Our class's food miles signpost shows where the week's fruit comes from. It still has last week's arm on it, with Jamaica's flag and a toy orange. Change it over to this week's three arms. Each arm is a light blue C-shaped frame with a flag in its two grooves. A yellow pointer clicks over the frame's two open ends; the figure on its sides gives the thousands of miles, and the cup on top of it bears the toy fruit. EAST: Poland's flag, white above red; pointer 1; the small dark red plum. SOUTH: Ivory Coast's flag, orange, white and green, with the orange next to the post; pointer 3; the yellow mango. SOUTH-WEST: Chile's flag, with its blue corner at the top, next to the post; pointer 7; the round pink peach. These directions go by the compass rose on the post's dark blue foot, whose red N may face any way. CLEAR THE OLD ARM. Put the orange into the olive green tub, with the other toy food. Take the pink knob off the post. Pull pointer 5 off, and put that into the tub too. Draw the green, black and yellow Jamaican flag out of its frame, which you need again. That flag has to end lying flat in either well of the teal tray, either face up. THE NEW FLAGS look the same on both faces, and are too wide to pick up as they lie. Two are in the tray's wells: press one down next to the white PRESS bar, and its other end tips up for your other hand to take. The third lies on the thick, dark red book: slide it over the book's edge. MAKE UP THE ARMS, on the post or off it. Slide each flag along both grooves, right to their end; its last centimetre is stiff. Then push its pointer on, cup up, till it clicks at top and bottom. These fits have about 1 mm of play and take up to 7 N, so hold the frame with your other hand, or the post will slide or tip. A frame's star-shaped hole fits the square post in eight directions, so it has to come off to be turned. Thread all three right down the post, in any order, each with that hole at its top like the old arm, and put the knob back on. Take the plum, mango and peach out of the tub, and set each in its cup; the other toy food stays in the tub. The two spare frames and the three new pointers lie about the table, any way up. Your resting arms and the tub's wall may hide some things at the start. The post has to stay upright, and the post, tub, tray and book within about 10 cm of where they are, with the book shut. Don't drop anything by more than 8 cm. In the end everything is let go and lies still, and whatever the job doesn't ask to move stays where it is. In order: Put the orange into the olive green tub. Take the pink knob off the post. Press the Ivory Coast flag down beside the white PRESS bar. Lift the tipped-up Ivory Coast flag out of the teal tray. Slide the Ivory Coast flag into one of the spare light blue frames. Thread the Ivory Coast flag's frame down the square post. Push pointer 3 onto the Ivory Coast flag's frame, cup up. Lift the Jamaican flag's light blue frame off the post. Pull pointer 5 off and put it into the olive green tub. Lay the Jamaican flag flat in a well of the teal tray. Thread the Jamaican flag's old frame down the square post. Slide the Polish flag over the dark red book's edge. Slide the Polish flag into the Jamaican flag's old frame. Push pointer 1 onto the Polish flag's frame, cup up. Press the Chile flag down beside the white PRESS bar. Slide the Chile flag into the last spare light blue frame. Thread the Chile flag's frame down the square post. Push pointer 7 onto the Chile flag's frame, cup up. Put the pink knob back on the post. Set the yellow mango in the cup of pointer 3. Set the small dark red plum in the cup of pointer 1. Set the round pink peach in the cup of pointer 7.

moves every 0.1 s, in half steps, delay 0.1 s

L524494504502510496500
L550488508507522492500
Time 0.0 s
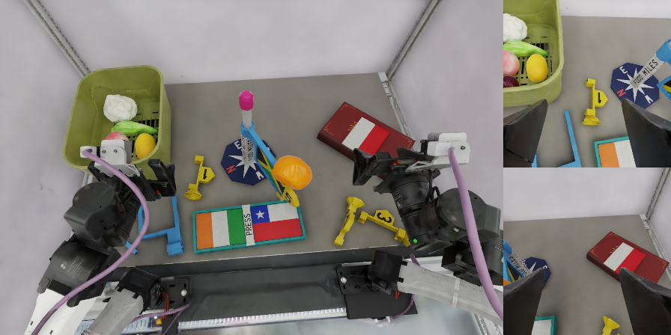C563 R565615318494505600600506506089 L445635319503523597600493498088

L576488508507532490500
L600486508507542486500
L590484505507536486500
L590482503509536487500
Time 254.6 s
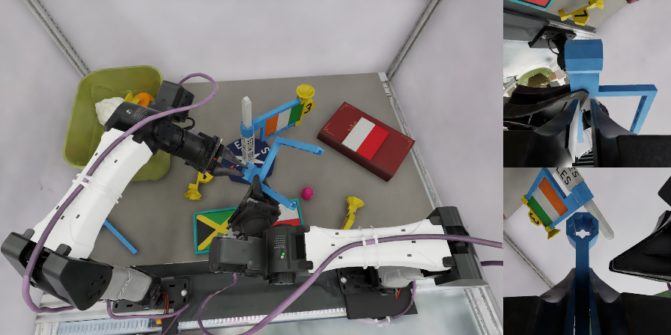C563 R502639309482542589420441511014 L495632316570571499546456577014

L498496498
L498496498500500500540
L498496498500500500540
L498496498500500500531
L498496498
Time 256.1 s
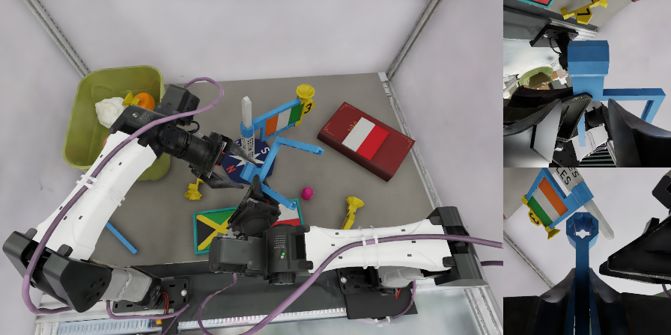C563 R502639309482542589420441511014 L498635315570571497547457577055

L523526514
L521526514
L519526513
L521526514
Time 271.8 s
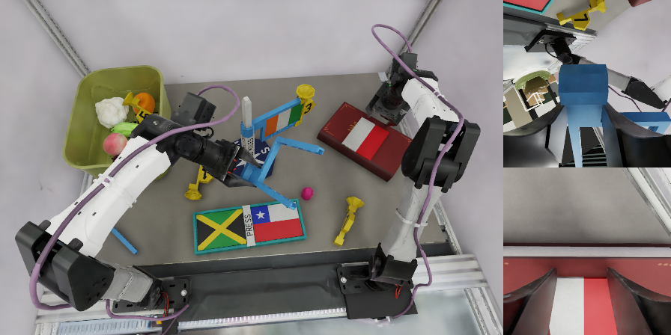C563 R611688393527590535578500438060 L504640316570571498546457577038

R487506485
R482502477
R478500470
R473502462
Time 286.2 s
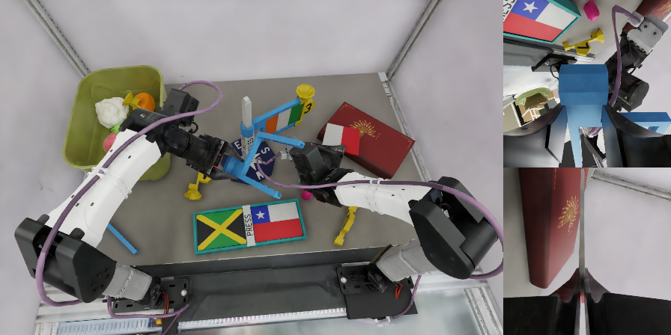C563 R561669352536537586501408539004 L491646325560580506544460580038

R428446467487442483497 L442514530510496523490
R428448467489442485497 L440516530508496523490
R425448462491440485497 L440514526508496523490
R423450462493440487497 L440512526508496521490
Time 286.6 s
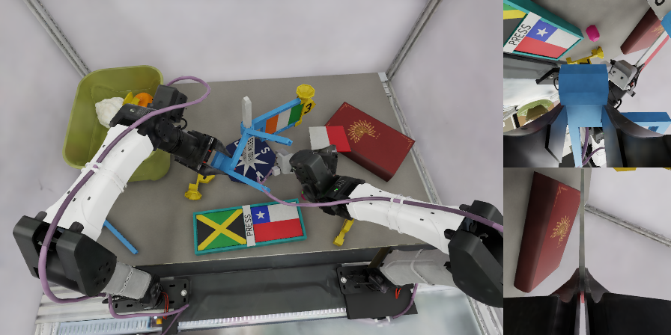C563 R551662346514542590486411543004 L483649329553584510545462581038

R421450458497440488497 L442512526506496521490
R421448456499440490497 L442512526506496521490
R421446452503440490497 L442512526506496521490
R424444450505438492497 L442510526506496523490
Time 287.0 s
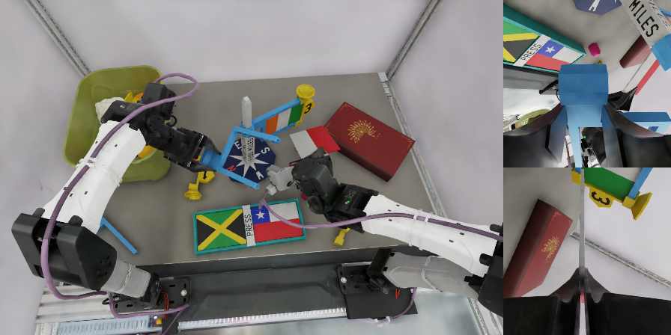C563 R542657340493544589473413541004 L477651332547587513544464582038

R426442446506438494497 L440508524504496522490
R428440442508438495497 L438508523504496522490
R433438437510438495497 L434508521502496522490
R437438433512438495497 L432510519502494522490
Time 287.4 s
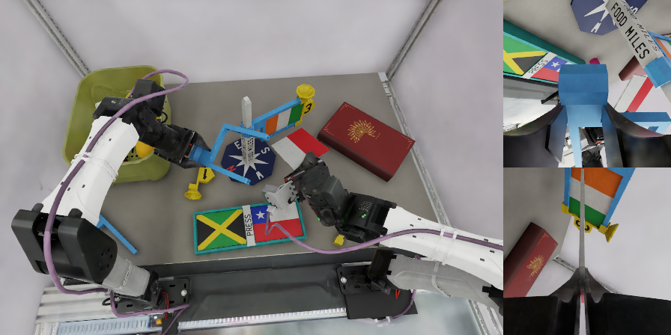C563 R533650330467545583460413530004 L468653336539591516543467584038

R439434431516440497497 L435508517502496522490
R441428427518440501497 L437508515500496522490
R456442449516456501497 L455504511501498518490
R459442453516460505497 L461504507501500516490
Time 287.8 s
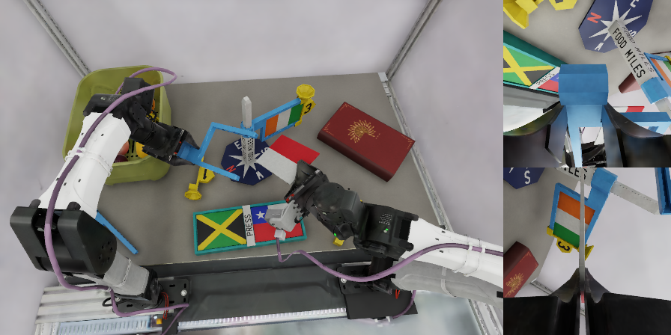C563 R527644321448542574454413518004 L461655339533593517542469585038

R463442457516464507497 L468504504499502514490
R461436453515464509497 L468504504499500514490
R469438464515470511497 L472504504499500512490
R474438470515476511497 L478502502499502512490
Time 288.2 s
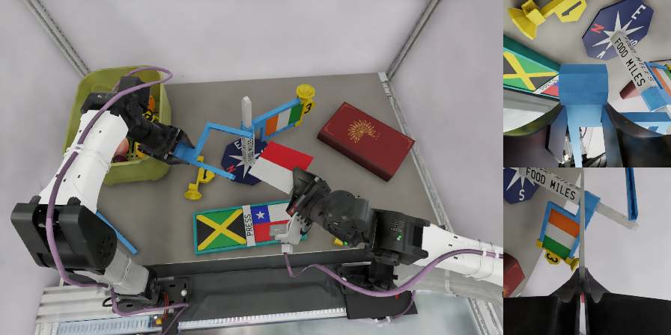C563 R524641314437541566452413508004 L458657340530594516543472586038

R476438474515480513497 L480500500499502510490
R476436472515480513497 L482500501499502510490
R478434476515482515497 L482500501501502510490
R480434478513484515497 L482498501501502510490
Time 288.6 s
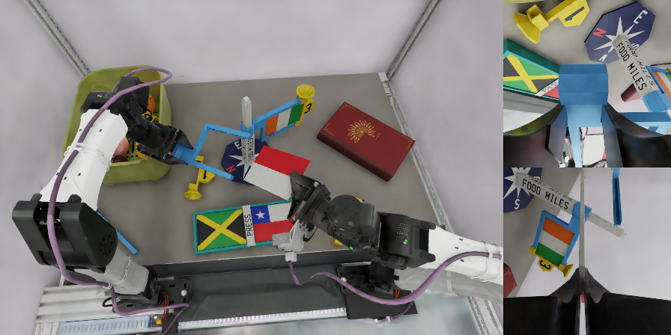C563 R522639311432539562452412503004 L457657340528595515543473586038

R481434481513484515497 L482498501499502510490
R481434481513484515497 L484500501499502510490
R483436481513484517497 L484500501499502510490
R485440483513488515497 L484498501499502508490
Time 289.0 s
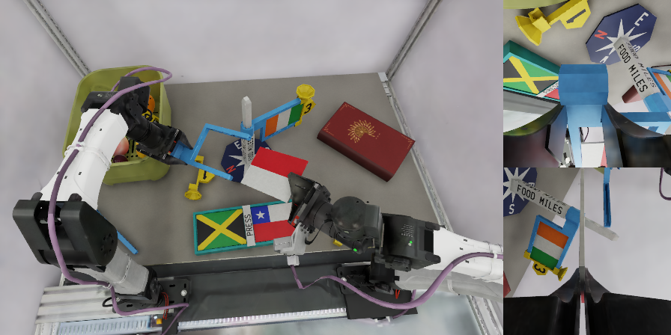C563 R521638309429538560453412500004 L457658340528595515544474586038

R487444487513490515497 L486496501501502508490
R487446489511492513497 L486496501501500508490
R490448493511494513497 L488494501501500508490
R490448493511494515497 L488494501502500506490
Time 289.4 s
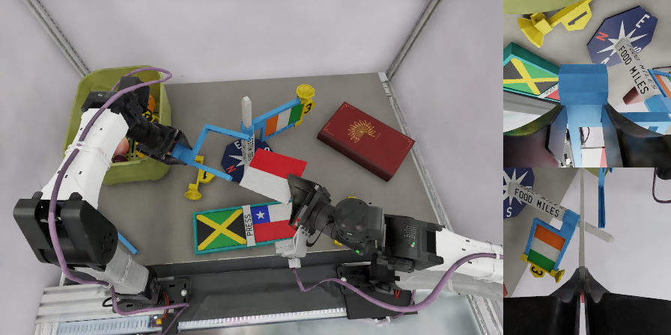C563 R521637308428537558453411499004 L456658340526595515544475586038

R490448495511494515497 L492496499
R492452495511494513497 L494500498
R492458497509496513497
R494474500505498508497
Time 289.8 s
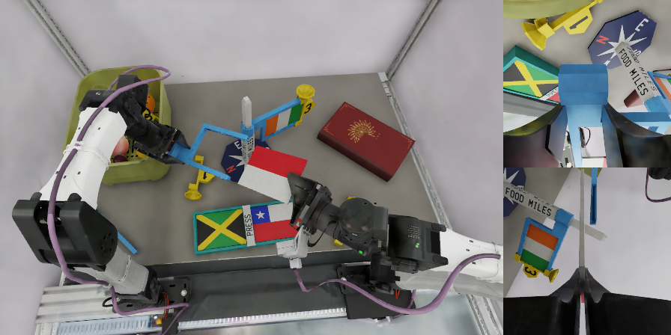C563 R520633308426533558456410495004 L455658340524596515545475586038

R494490500
hold
hold
R500504500
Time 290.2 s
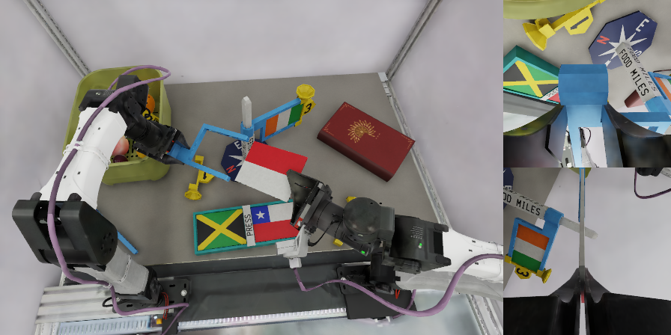C563 R519630307424529558460409493004 L455658340524596515545475586038

R500504500
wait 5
R502504500
R498506506
R493510510
R491512511
R489510513
R489510517
R489510517
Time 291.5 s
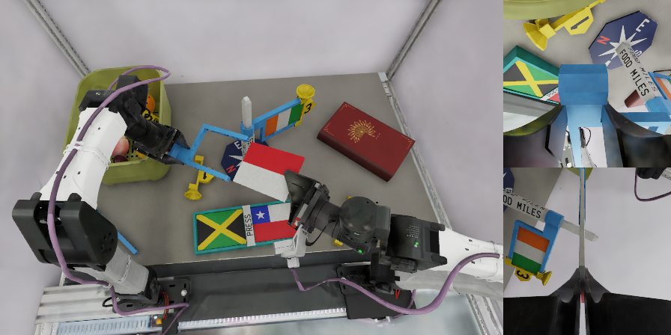C563 R518631308424530557459409493004 L455658340524596515545475586038

R493508514
R495508510
R500504506
R502506506
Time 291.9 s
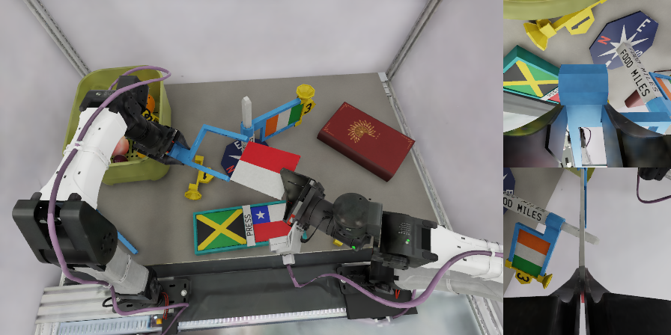C563 R516632309424531557459409494004 L455658340524596515545476586038

R502508506
R502508506
R502510504
R502512502
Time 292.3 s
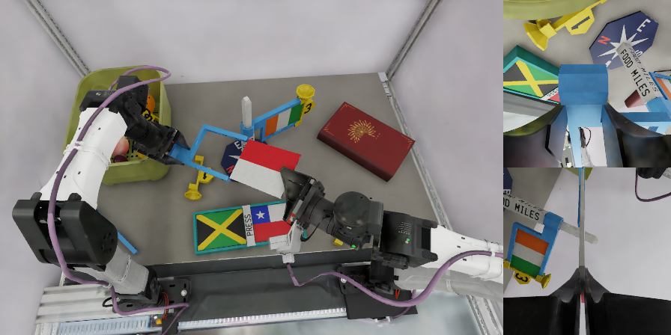C563 R516631310424529558460409493004 L455658340524596515545476586038

R502510500
R502504500
hold
hold
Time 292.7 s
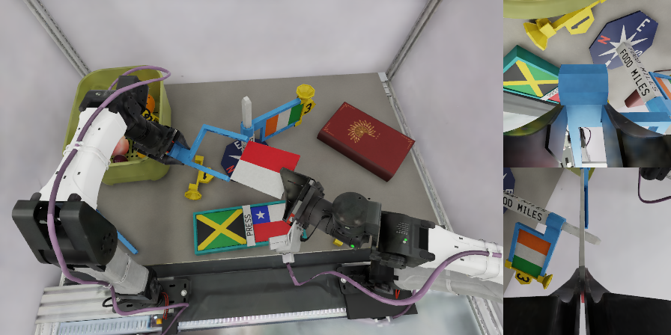C563 R516633310424530557459409493004 L455658340524596515545475586038

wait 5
R500500498500498502497
hold
R500500496
R498500496
R498500496
R496500496
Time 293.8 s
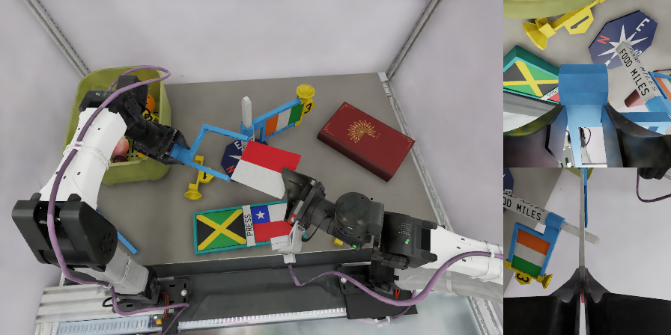C563 R517632310423529557460409493004 L455658340524596515545475586038

R498500496
hold
R496502502
R492502503
R489504507
R485506507502500500497
R488506505
R492504503
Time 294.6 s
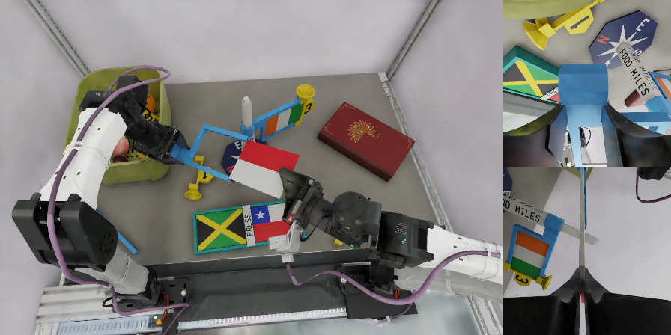C563 R515633310423529557460409492004 L455658340524596515545475586038

R496502504
R496500504
R498502504
R498504502
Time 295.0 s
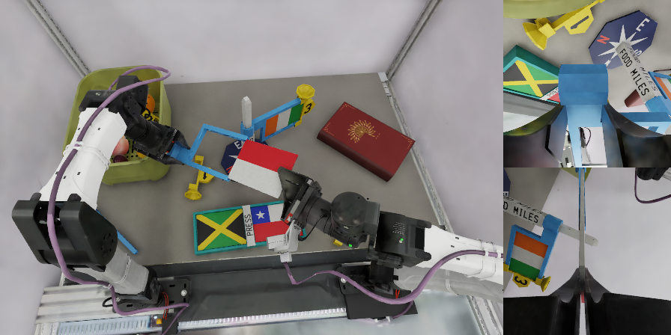C563 R515633310423528557461408492004 L455658340524596515545475586038

hold
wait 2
R483508509
R468512520
R456516527
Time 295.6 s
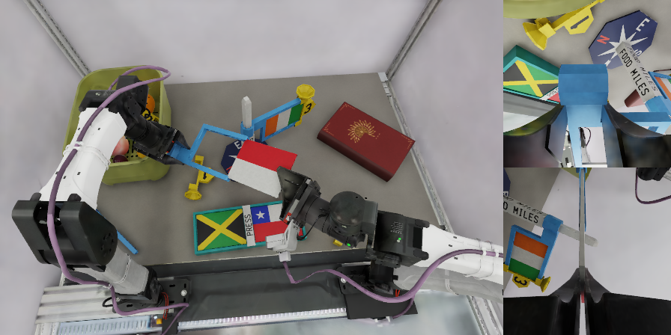C563 R514633312423528558460409492004 L455658340524596515545475586038

R450512530
R450510530
R452510530 L504498498
R452508530 L504498498
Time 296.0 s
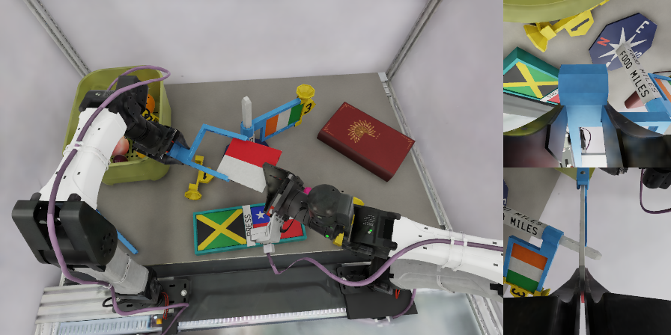C563 R506637316423528558460409492004 L454658340523596516545475586038

R452508530 L506498498
R452508530 L504498498
R452508530 L504498498
R452508530
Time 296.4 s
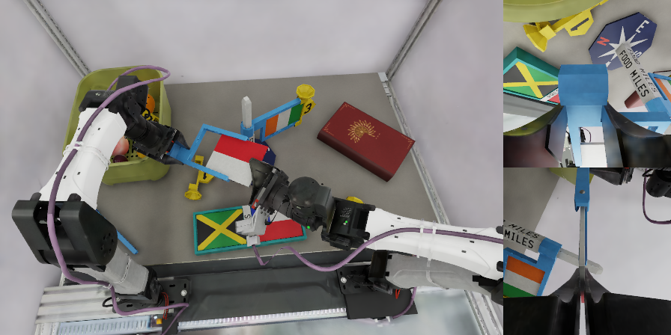C563 R498640321423528557460409491004 L454658340524596516545475586038

R449508532
R456510527 L508496495498502498490
R462512521498498498497 L515494489496504494490
R469512514 L521490486497506492490
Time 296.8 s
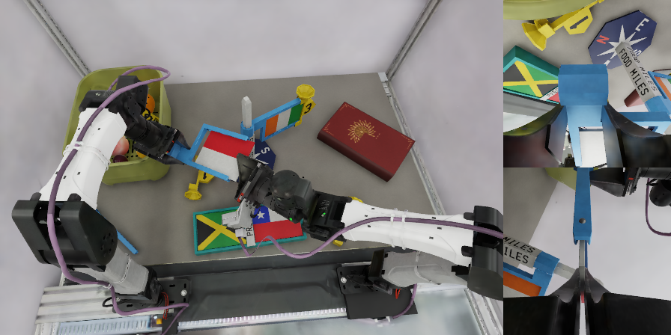C563 R490643325423528557460409491004 L455658340525596515545475585038

R473514512496498496497 L526488480495508490490
R477514506496498496497 L528488480495510490490
R484512503494496496497 L527488482495508492490
R490510501494496496497 L525488482495508492490
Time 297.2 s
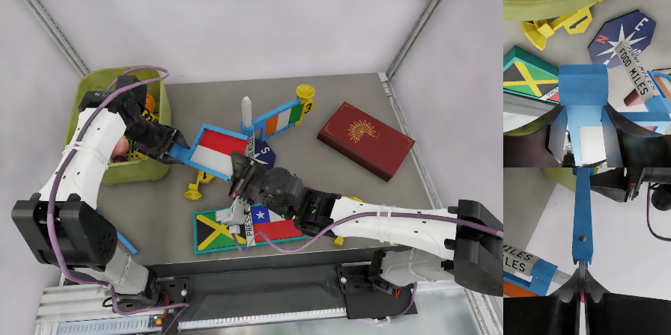C563 R488644327423528558460409491004 L455658340525596516545474585038

R492508499494498496497 L525488482497508492490
R490508499494498496497 L525488482497508492490
R490510499494498496497 L525490482495508492490
R492510499496498496497 L523490484497508492490
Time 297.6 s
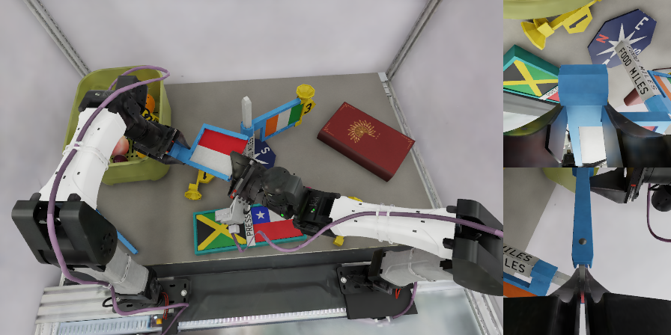C563 R488644327423528557460409491004 L455658340525596515545474586038

R494508500 L519492487496506494490
R496504500 L515494489496504496490
R496504500 L515494491496504496490
R498502500498500500497 L509496493498504498490
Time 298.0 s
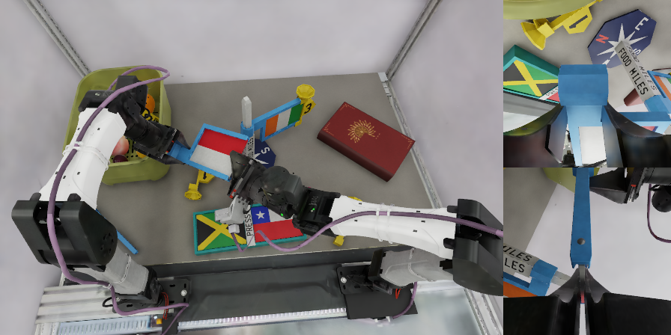C563 R487644327423529557459409491004 L455658340525596516545474586038

R498500500 L504498496498502500490
R500496500 L500498500500500502490
R502496500 L498500502
R502496500
R502496500
R500496500
hold
R502496500
hold
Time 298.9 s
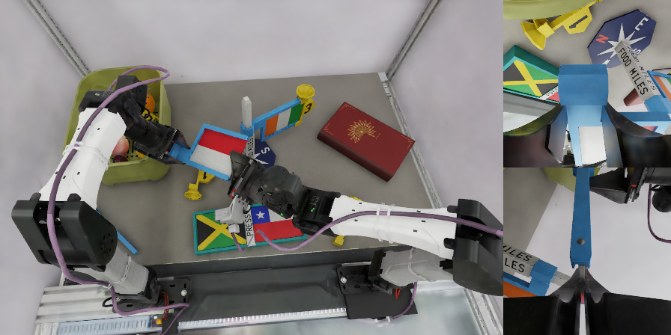C563 R487644327423529557459409491004 L455658340525596516545474586038

hold
hold
hold
hold
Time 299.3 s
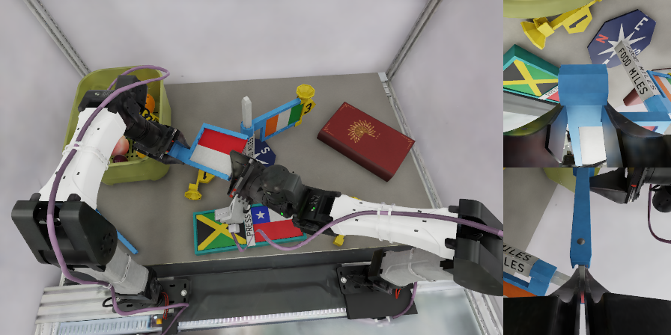C563 R487643327423529557459409491004 L455657340525596516545474586038

hold
hold
R500500500500502502537
R500500500500502502537 L498502502
R500498500500502502531 L498504504
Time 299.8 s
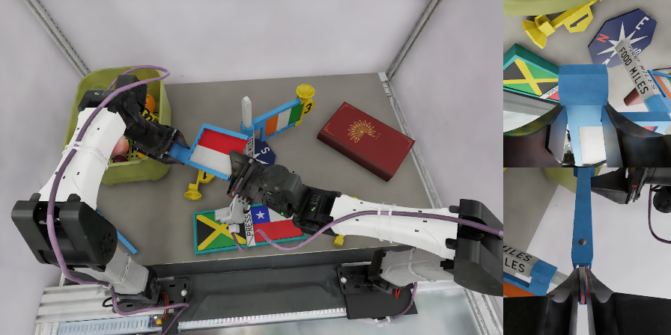C563 R488644327423530557459409492038 L455657339525596514546476586038

R500498502 L493504508
L491504509
L493504510
L493504510
R513500493502502498500 L493504510
R525504484500502494500 L493504510
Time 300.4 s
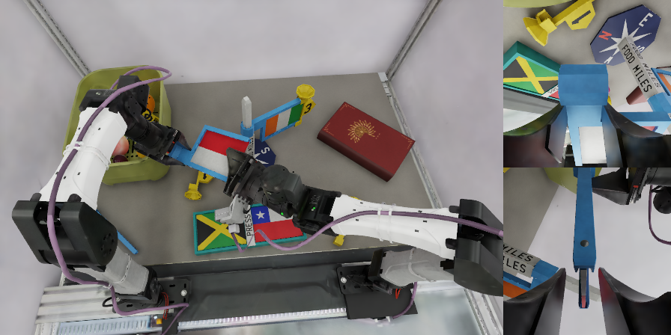C563 R488644327423530557459409493040 L456657339525596514546475585038

R540492469500500496500 L491500515508498505490
R555480458500498496500 L489494519512500507490
R547466463500498500500 L476466530525498512490
R532462474500498502500 L465440537539498515490
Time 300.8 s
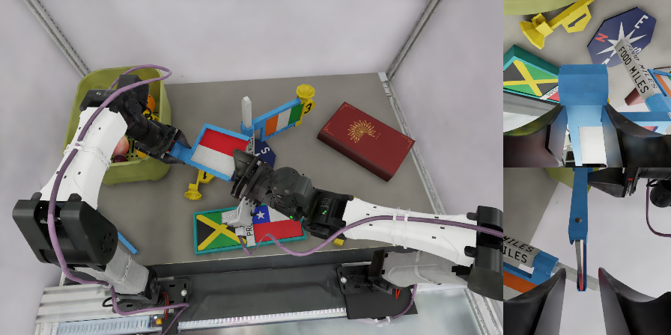C563 R493640324423528557460409492040 L455657340525596516546474585038

R515484491496498498500 L451418542549494520490
R500500498494498494500 L439402542554490522490
R496498500494498494500 L443410532547490520490
R488504501492496495500 L438416529545486521490
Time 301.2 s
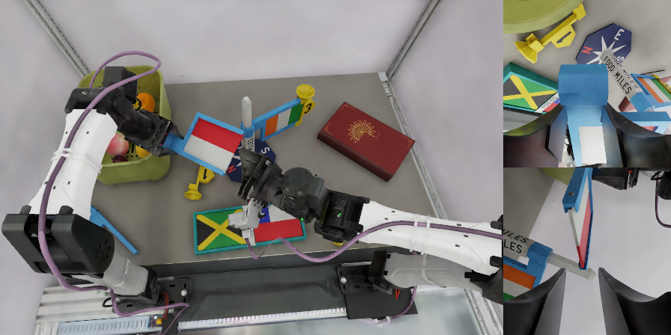C563 R495636323422528557461408492040 L449648346517592536546461579038

R480518502488494493500 L430424527540482523490
R478528502487494491500 L432432523536480523490
R471548506479494486500 L424424522536474523490
R468562504475494484500 L420418520539470521490
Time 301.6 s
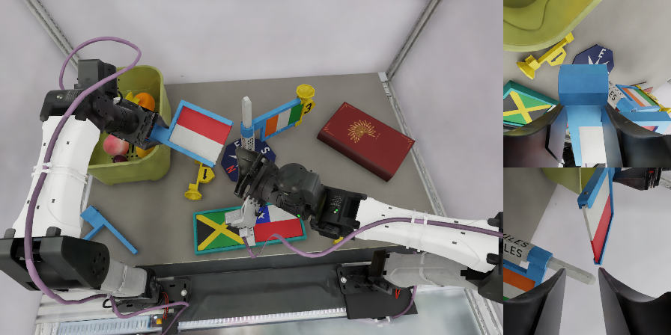C563 R493637323422532554459409496040 L441641348507588548544454577038

R470560504475494486500 L428424519537472519490
R467574506471496486500 L441416516537474513490
R463580507467496485500 L457412515539474509490
R461580509465498485500 L465410513540474505490
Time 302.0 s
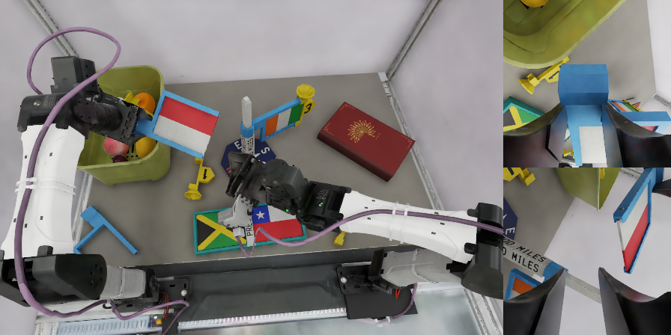C563 R488646325424544548453412506040 L434634349497582558539448576038

R459586511461500487500 L481400511542478499490
R463590511457502487500 L495392508542480495490
R469580510459502489500 L503400508539484493490
R471584512455506491500 L516394503539488489490
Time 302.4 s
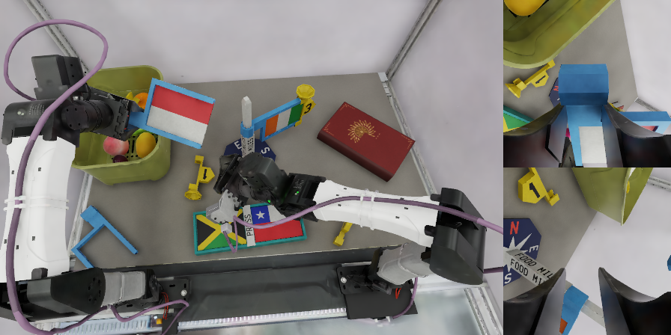C563 R481658328428556541448417522040 L433624348494574567533438571038

R473588510450510492500 L526390498541492485490
R480568504460508493500 L526406498535494489490
R484570503456512495500 L533404492533498486490
R488566501452516494500 L537402487533500482490
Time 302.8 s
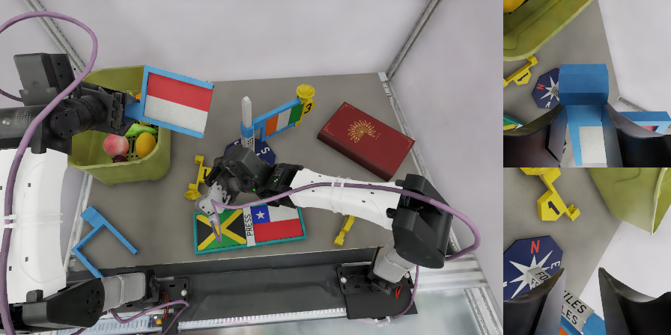C563 R477667331432565534448424540040 L435615347495567574528430565038

R483564507446520498500 L540408479530502480490
R485568507444524498500 L542414469526504478490
R492568501442526496500 L541428463520506479490
R492562495442528498500 L539446459511508481490
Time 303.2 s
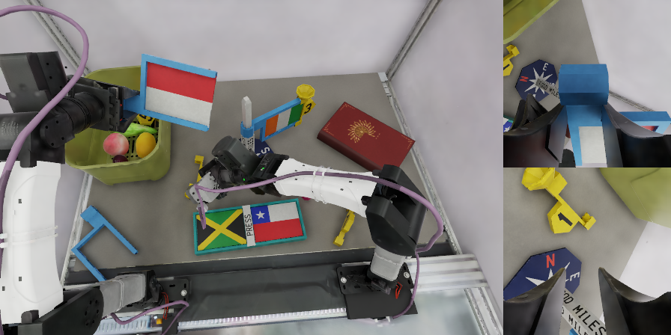C563 R473674335434571527455435561040 L439607344501560580523422559038

R491552491442530498500 L540474453499510482490
R493546487442532500500 L540492451493510483490
R493540485442532500500 L540510447485512487490
R493538483444532500500 L540522443483514489490
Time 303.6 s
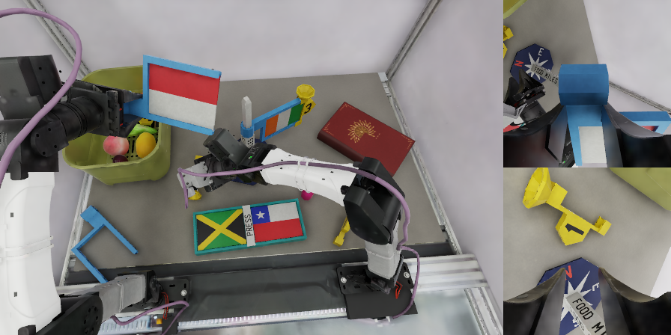C563 R469678337436574520468451581040 L444607339509564576521424561038

R493538485444534500500 L538530443479516490490
R491538485446534498500 L538538443477516492490
R495540490446536498500 L536542445476518494490
R497538492448536498500 L534544446478520496490
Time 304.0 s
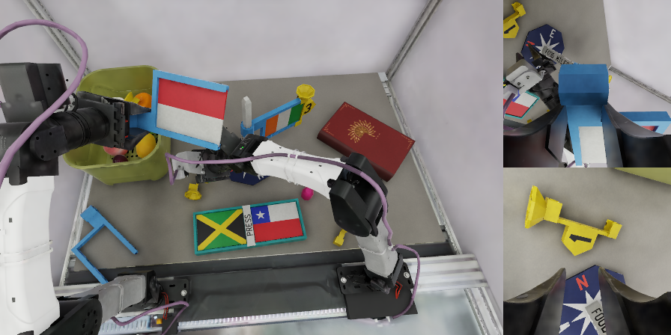C563 R466681339437576515485469594040 L448611332516571568522430568038

R505534488458526497500 L525532458484516497490
R507534492462524497500 L523524462490516499490
R506532494466522497500 L523518466494516500490
R502530498470520498500 L522516468494514500490
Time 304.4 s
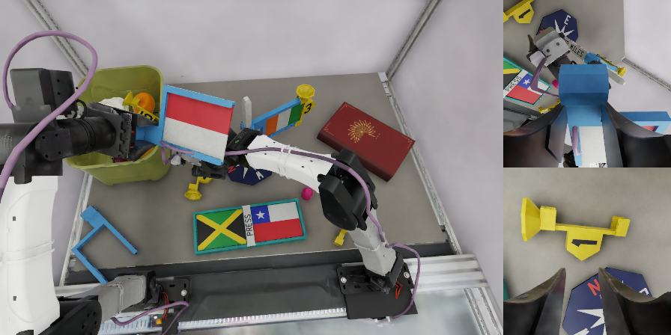C563 R465684341439578512499484599040 L450615328521576562526435571038

R504530500472516498500 L520512471496514500490
R508528499476514496500 L518508477498512500490
R506526498478512496500 L516508479498510500490
R508524497480508497500 L515506481498510500490
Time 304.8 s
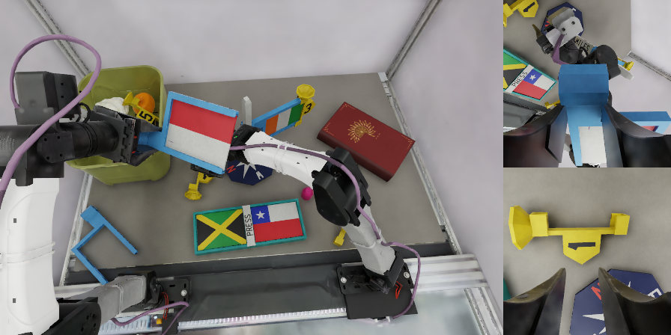C563 R465686343439579511508492599040 L451616327523577560529436571038

R506524496482506497500 L515506481498508498490
R508524497484506497500 L513504481500508498490
R506520494486502497500 L513504483500508498490
R507518492490500497500 L511504485500506500490
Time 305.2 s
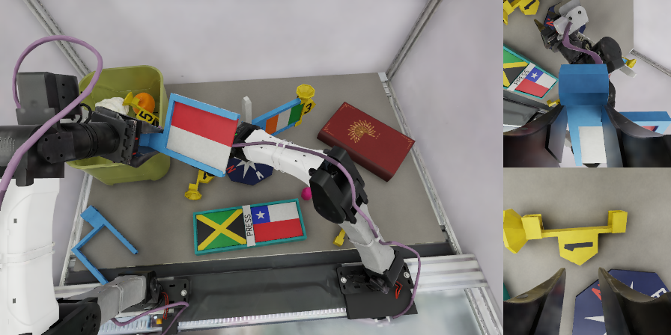C563 R465688345440579511514497599040 L452616326524577559530436571038

R505514490492498497500 L511504487
R505512490492498497500 L509506487
R505512488492498497500 L509504489
R505512488492496497500 L507504488
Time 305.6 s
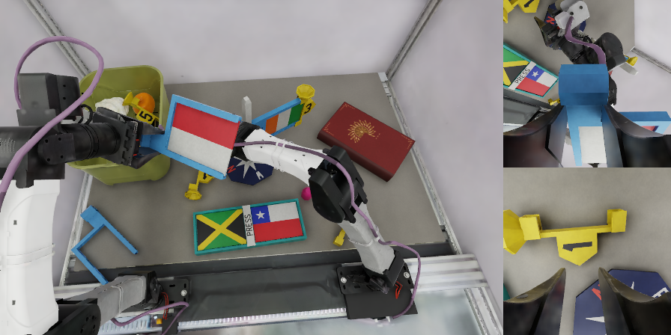C563 R465688345440579510514498599040 L453616325525577558531437571038

R505512490494496498500 L504502494
R504510494494498498500
R504506496
hold
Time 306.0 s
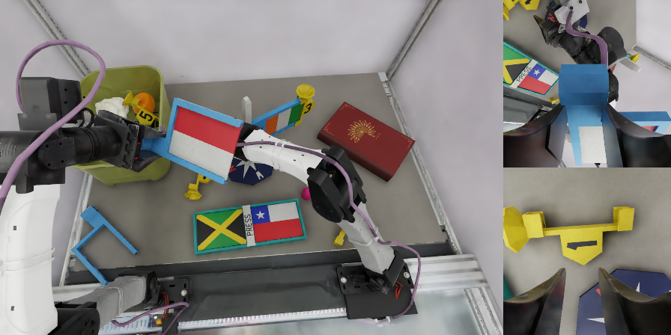C563 R466690344441580507513501599040 L453616323525577558532436570038

hold
hold
hold
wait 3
R500498502502500500530
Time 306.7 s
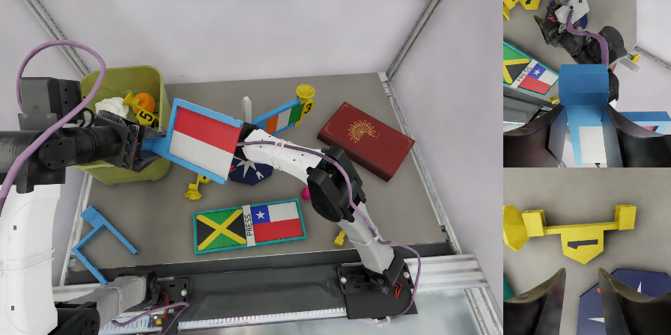C563 R466690344441580507513501599040 L453616323525577558532436570038

R500498502502500500530
R500498502502500500521
hold
hold
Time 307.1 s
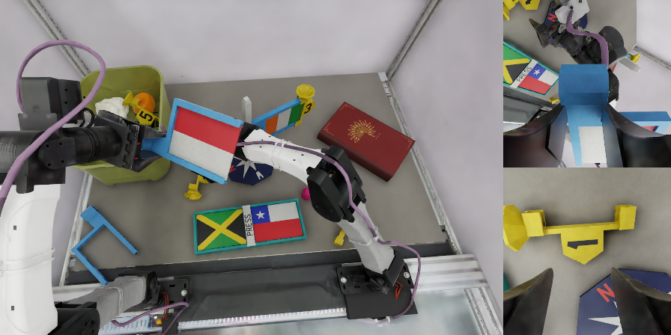C563 R466690344441580507513501599070 L453616323525577558532436570038

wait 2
R490510501
R480522500
R480522502
R475530506
R474532504
R472532502
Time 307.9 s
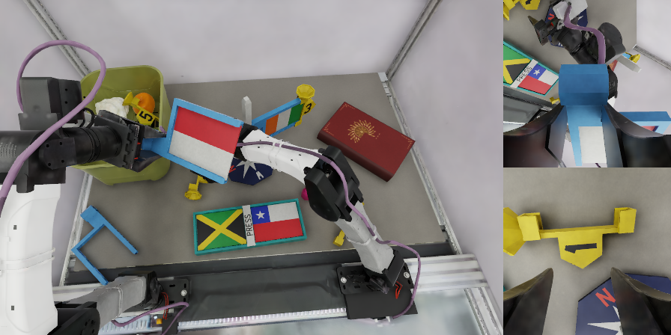C563 R465693345441580507513501599070 L453617324525577558532437570038

R476524500
R476522496502498500500
R476518496
R474520498
